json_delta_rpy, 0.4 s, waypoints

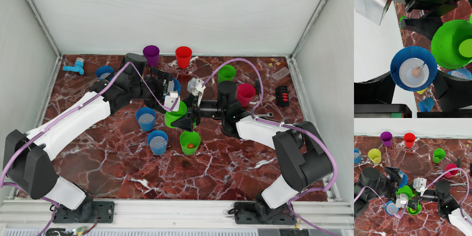R 292 -3 179, 12 98 -15, -98 15 14, 67. L 357 29 251, 41 -74 -54, -64 18 -74, 71. Camera -170 -6 923, 52 0 -86, 1 -100 1

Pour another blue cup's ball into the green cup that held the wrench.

{"right": {"position": {"x": 0.3, "y": 0.2, "z": 0.7}, "rotation": {"roll": -0.4, "pitch": 0.4, "yaw": -0.1}, "grip": 0.70}, "left": {"position": {"x": -7.6, "y": -2.6, "z": 25.1}, "rotation": {"roll": 14.2, "pitch": -22.0, "yaw": -4.5}, "grip": 0.75}}
